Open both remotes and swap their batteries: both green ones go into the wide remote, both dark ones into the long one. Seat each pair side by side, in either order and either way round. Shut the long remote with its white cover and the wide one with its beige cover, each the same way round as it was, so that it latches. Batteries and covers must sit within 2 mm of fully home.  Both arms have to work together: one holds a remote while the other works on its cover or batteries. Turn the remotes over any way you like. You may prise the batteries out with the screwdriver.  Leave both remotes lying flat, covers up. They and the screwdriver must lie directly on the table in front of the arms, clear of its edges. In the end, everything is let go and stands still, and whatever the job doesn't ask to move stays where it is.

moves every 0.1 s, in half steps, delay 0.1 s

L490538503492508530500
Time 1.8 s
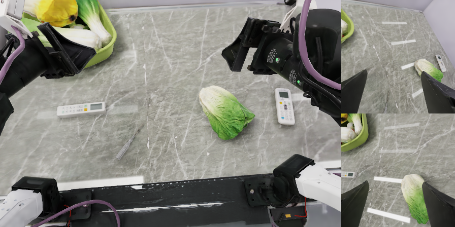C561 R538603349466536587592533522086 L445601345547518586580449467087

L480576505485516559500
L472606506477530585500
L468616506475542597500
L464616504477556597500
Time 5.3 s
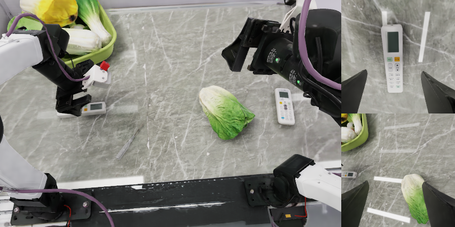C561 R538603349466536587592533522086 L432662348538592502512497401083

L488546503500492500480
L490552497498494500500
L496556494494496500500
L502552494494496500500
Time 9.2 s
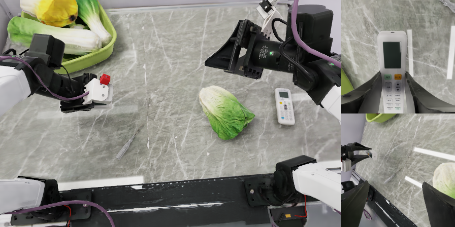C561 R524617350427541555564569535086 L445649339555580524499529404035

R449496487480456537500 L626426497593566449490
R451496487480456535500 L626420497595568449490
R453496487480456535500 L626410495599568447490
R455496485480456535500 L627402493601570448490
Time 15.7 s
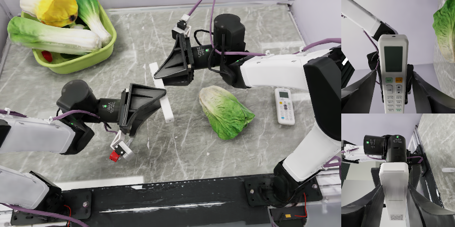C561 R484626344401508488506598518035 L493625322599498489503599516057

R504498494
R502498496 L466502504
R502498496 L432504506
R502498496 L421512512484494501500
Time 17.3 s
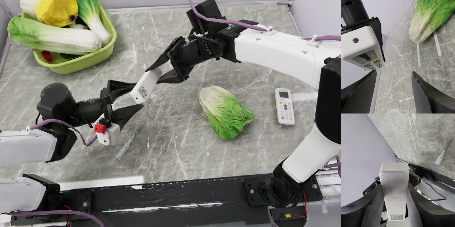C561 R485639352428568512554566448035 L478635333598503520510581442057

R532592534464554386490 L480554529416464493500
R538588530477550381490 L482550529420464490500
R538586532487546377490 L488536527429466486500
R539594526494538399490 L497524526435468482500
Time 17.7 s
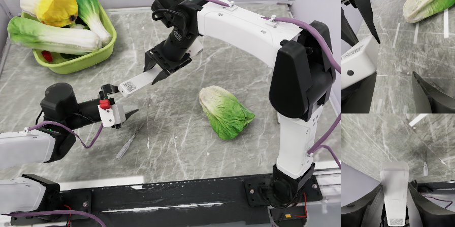C561 R486647356470595507566526429035 L473645339591514539528550418057

R541598520500532424490 L500516528437470480500
R545602513503526450490 L502512528441470479500
R537596512504516466490 L502508534445466477500
R526602505503508476490 L502514534453466479500
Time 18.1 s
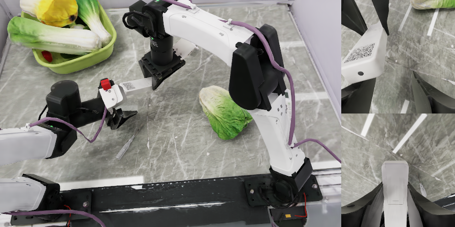C561 R489657358501600506561504421035 L470652342584524549546519413057

R518610503501504482490 L502524532457468482500
R512602507501502486490 L505538524469478486500
R507588510503502488490 L509544523482486491500
R505570512505500490490 L515542521496494494500
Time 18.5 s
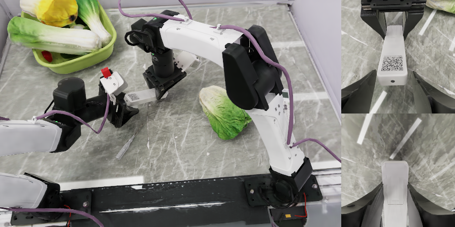C561 R491671357507600505559500420035 L469659346577532555559496419057

R508560508505500490490 L517536521504498494500
R512546505505500490490 L517534519508500494500
R516542501503500488490 L515532519510500493500
R516542501503500488490 L513518513510502493500
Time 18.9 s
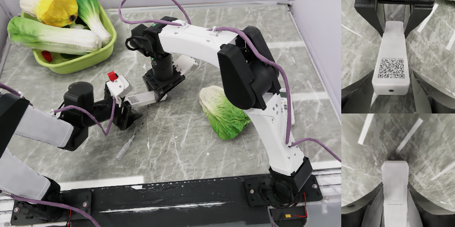C561 R490673358506600505559501420035 L471667348576533555560494420057

R516542501501500488490 L510500509510502495500
R516542503501500488490 L508484506512502495500
R516542501501500488490 L508482504510502495500
R516542503501500486490 L506486502508502496500
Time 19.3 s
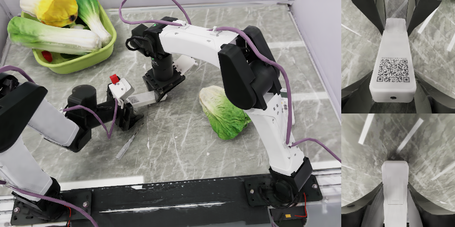C561 R490673358506600506559501420035 L471669349577532556560494420057

R516542501501500486490 L506490500506502496500
R516540501501500488490 L504494498
R516540503501500488490
R516542501501500486490
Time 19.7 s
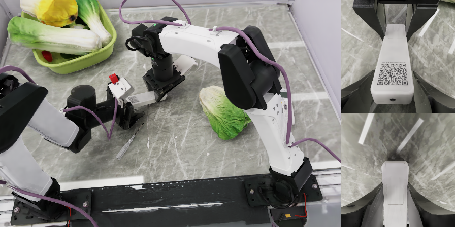C561 R490673358506600506559501420035 L472667349577529557560496420057

R516542501501500486490 L500504498
R516540501501500488490 L500506498
R516542503501500488490 L500508496
R516542503501500488490 L500506498
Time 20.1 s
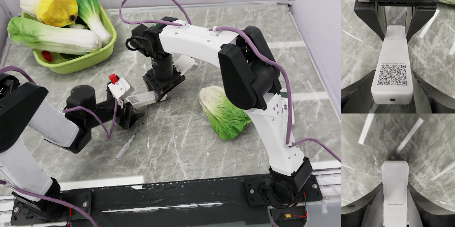C561 R490673358506600506559501420035 L472667349577528557560496420057

R516540501501500488490 L500504498
R516542501501500486490
R516542501501500486490
R512532503501500490507
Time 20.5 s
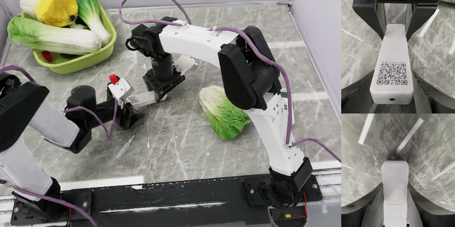C561 R490673358506600506559501420035 L472668349577528557560496420057

R508526500500500494500
R504516500500500498500
R500510500500500500500
R502512500
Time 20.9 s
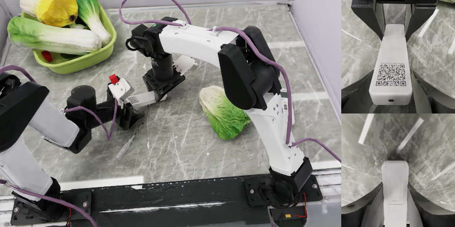C561 R490673357506600505559501420035 L472668349578528556560496420057

R504514502500500496500
R508516502
R510518503502500492500
R512520501501500490500
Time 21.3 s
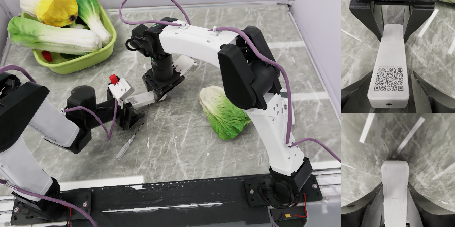C561 R490673358505600506559502420035 L472668349578528556559496420057

R516524499501500488500
R518526499501500488500
R518528501501500486500
R520530499501500484500
R522532501501500484500
R522532501501500484500
R520532501501500484500
R522532501501500484500
R520532501501500484500
R520532503501500486500
R520532503501500486500
R520530503499502488500
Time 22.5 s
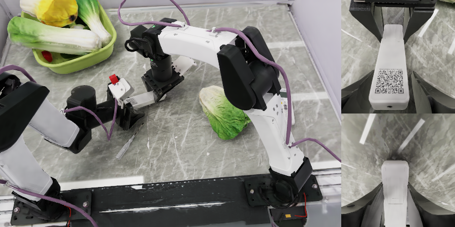C561 R489673358506600507560502420035 L472668349578528556559496420057

R520530503499502488500
R520530503499502488500
R520530503499502488500
R520530503499502488508
R520530503499502488500
R520530503499502488500
R520526503499502488500
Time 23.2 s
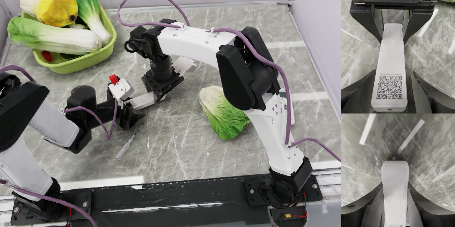C561 R490675358507600507560502420036 L472668349578529556559496420057

R516514503500500492500
R514508501500500494500
R516508503500500494500
R514508501500500494500
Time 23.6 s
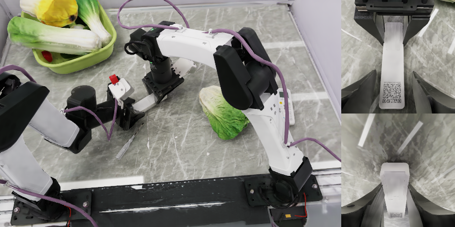C561 R490676358508599507560501420035 L472668349578529556559496420057

R514508501500500494500
R512508499500500494500
R512508499500500494500
R512508499500500494500
R512508499500500494500
R512508499500500494500
R510508499500500494500
R512508499500500494500
R512508499500500494500
R512508499500500494500
R512508499500500494500
R512508499500500494500
R512508499500500494509
R512508499500500494500
R510508499500500494500
R512508499500500494500
R512508499500500494500
R512508499500500494514
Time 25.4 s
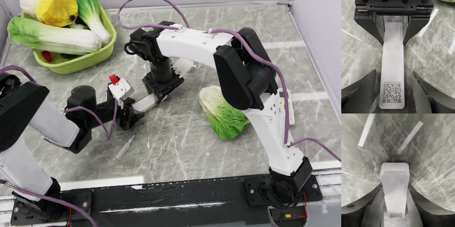C561 R490676358508599507560501420035 L472668349578529556559496420057

R510508499500500494500
R506504496498500496496
R498498500500500502487
R498498500498500502490
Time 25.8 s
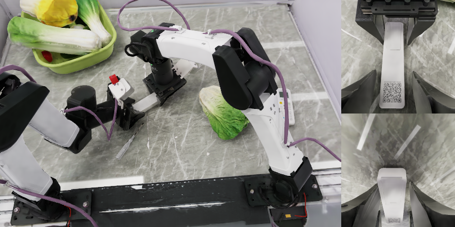C561 R492677358512599508560499420041 L472668349578529556559496420057

R498498496
R498498496
R496498496
R498500496
R498500496
R496498496
R498498496
R498498496
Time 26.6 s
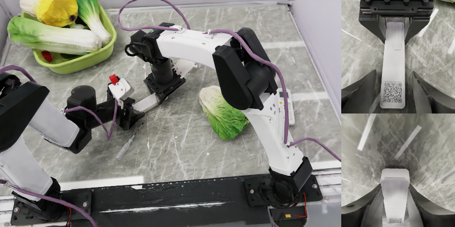C561 R492677358511599508560500420036 L472668349578529556559496420057

R498498496
R498498496
R498498496
R498500496
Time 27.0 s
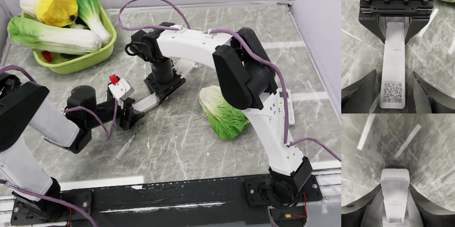C561 R492677358511599507559499419036 L472668349578529556559496420057

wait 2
R498498500500500500514
R500498500500500500514
R498500502502500500511
R493500510
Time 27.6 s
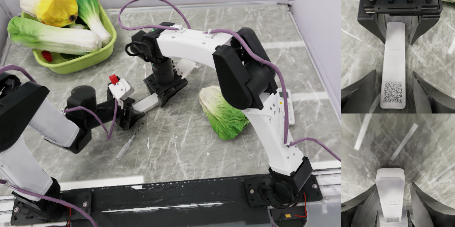C561 R493677357512599505559496419049 L472668349578529556559496420057

R491500510506500502500
R493500512506500502500
R493500512
R493482512508500506500 L494508496
R495462510510500509500 L486516491
R496446508511500511500 L486516491
R496434506513500511500 L490508491
R500426502513500511500 L492494498
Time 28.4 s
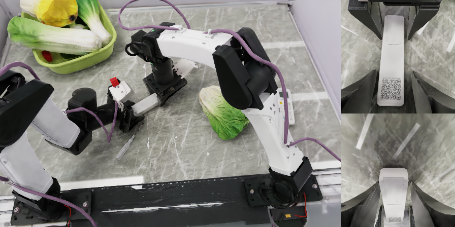C561 R492677357511599506559498419049 L472671348578531555559494420057

R496430502516496501500 L494490502506500498500
R492442500517494489500 L494492500
R488456495517492477500 L494492500
R484464491516490471500 L494494500
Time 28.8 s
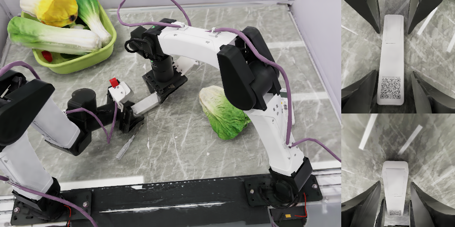C561 R491672358511599510560502420049 L471671347578530555559494420057

R499482488510494472500 L496494500
R513492487508496466500 L498494502504502500463
R517490491510496465500 L500494502502502500463
R512480499512498471500 L500496502502502500472
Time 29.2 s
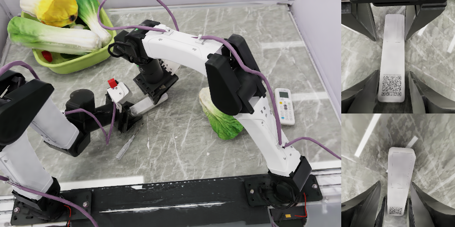C561 R487671357521597515564498424049 L471671347578529556559495420041

R510478493509498480460 L502498500500500500487
R516478493507500486460 L504500500500500498487
R514476501506502492461 L504500500500500498487
R510476505508502494465 L504500498
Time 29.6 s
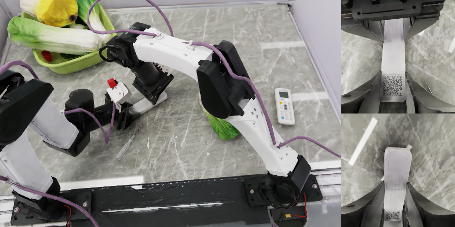C561 R487672356529594517566493425036 L470671348578529556559496420035

R510476505508502494465 L504500498
R510478505506502496465 L504502498
R510482503506500496490 L502504498
R508484502 L502506498
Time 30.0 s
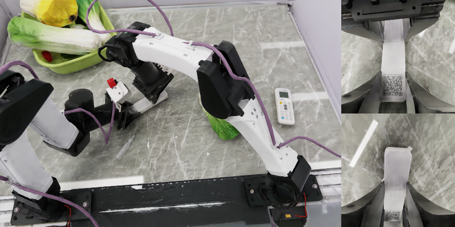C561 R488671356530594518565494424036 L471670348578528556559497419035

R508486502 L502506498
R508486502 L500506498
R506486502 L500506498
R506486502 L498506498
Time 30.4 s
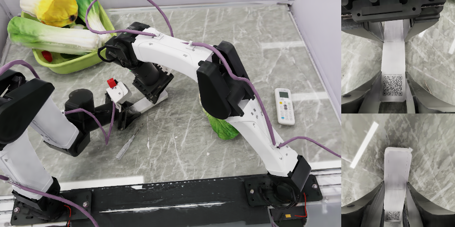C561 R488670356531593519565494424036 L471670348578528556559497419035

R506488502 L498508498
R504490502 L496508498
R502494500 L496510496
R500496498 L496512496494500504490
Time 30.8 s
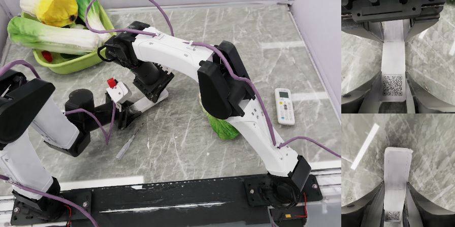C561 R488669357532593520565495424036 L471669348578526556559497419035

R500496498 L496512494494500504490
R500496498 L496512496494500504490
R498496498 L496512496494500504490
R498496498 L496512496494500504490
R498496498 L496512496494500502490
L496512496494500502490
L496510496494500502490
L496510496
L496510496
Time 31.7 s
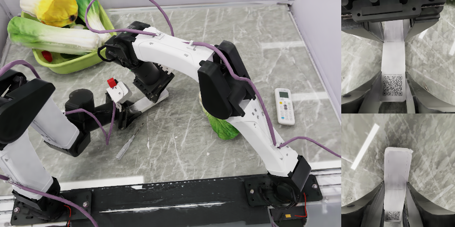C561 R489669357532593520565495424036 L471669348579526556559497419035

L498510496
L498510496
R498498498498498502514 L498508496
R498498498498500502510 L498508496
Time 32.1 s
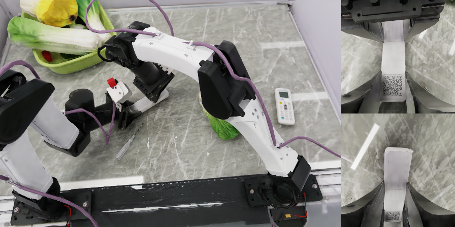C561 R489669357532593520565495424036 L471669348579526556559497419035

R498498498498500502509 L498508496
R496504500 L500498502
R492520502500506502500 L500496502
R492528502498506500500
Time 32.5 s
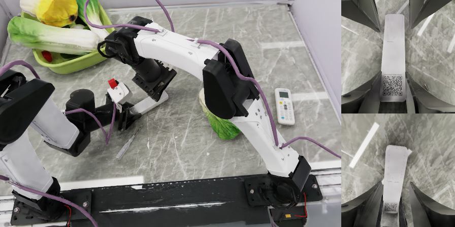C561 R489665356531593521567495426045 L471671347578529555559495419035

R494524504500506502500
R494520504500506502500
R496516504500506502500
R498514504500506502500
R498514502
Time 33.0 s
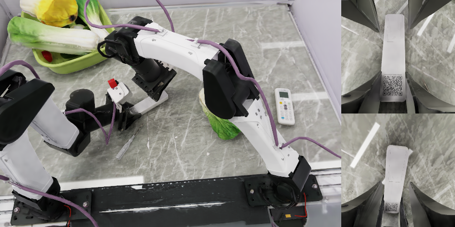C561 R489665356530593522567495426045 L471671347578529555559495419035

R498514502
R498514502
R498514502
R498514502
R498512502
R500510502
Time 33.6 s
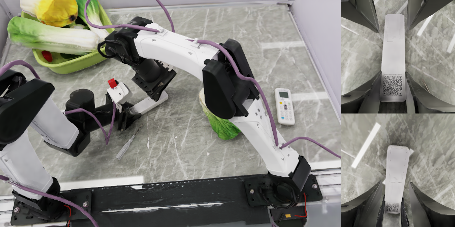C561 R489666357530593522566496425045 L471671347578529555559495419035

R500510500
R500508498498500500460
R498508496496500500460
R498504496498500500467
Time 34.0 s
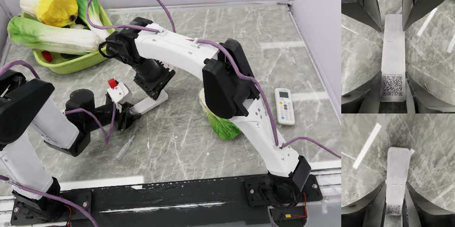C561 R489666357530593522565497424018 L471671347578529555559495419035

R498504498
R498504498
hold
hold
hold
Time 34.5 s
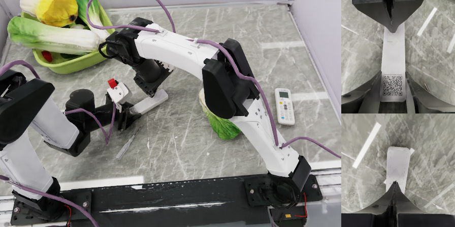C561 R489667357530593521565496424000 L471671347578529555559495419035

hold
hold
R498496500
R500496500
hold
R500496502
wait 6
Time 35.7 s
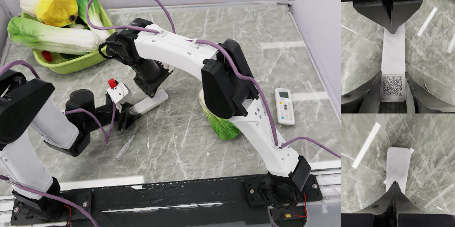C561 R489667357530593521565496424000 L471671347578529555559495419035

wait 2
R502506498
R502514498498500498500
R504520498
R504528498
R518548493493500490500
R531568488489500483500
R543582484485500477500
R551590483483502475500
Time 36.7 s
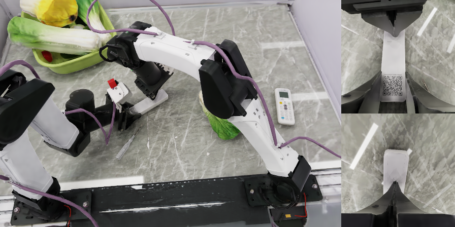C561 R490670356532593519565493424000 L471671347578529555559495419035

R561604481482502469500
R573624476478502463500
R573622478478502463500
R581616483480502461500
R581616483480502461500
R579616482480502461500
R579616482480502461500
R579616482480502461500
R579616482480502461500
R579616482480502461500
R579616482480502461500
R579616482480502461500
R579616482480502461500
R579616482480502461500
R579616482480502461500
R579616482480502461500
R579616482480502461500
R500500500500500500500
hold
R504504498
R504506498
R504506498
R514524499496502494500
R522542499495502488500
R528556500493502486500
R534566500493502482500
R538574500491504479500
R544572502493502478500
R550570505493502476500
R550570505493502476500
R554570507495502474500
R560568509496502470500
R561568511496502470500
R567566514498502468500
R571566516498502466500
R573566516498502464500
R571566516498502466500
R571566516498502466500
R571566516498502466500
R571566516498502466500
R571566516498502466500
R571566514498502466500
R571566516498502466500
R571566516498502466500
R571566514498502466500
R571566514498502466500
R571566514498502466500
R571566514498502466500
R573566516498502466500
R575566518498502466500
R577566518498502466500
R579566520498502466500
R581566521498502466500
R583568523498502466500
R585566523498502466500
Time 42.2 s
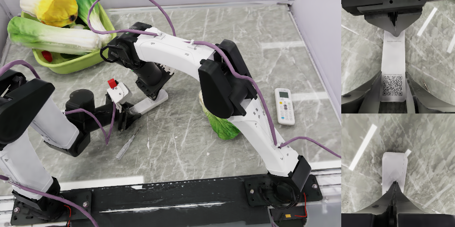C561 R490670356533592519564493424000 L471671347578529555559495419035

R585568525498502466500
R585568523496502466500
R583568523496502466500
R581568521496502466500
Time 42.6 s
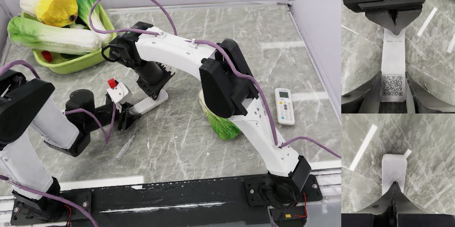C561 R491670357533593519564493424000 L471671347578529555559495419035

R581568521498502466500
R579568520498502466500
R579568518498502466500
R577566518498502466500
